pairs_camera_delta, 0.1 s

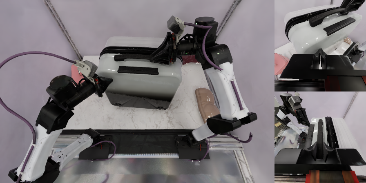R 66 -146 518, -99 2 16, 7 -86 50, 22. L -123 -52 550, 66 -59 47, 75 54 -39, 0. Camera 856, -3 -50 -87

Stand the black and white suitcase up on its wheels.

R: position x=+1 y=-2 z=-8 rotation rx=+1.1 ry=-0.4 rz=+0.6 grip=-22 | L: position x=-14 y=+10 z=+19 rotation rx=-1.0 ry=-4.3 rz=-1.6
